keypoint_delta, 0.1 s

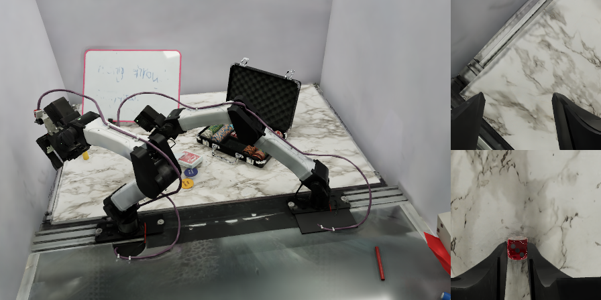R -297 899 998, -68 72 -15, -20 1 98, 17. L -493 759 894, -62 66 42, 57 1 82, 61. Camera 928, 0 63 78, 100 0 0

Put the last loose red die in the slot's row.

R503488500499500508502500495 L500500500503500504497500496
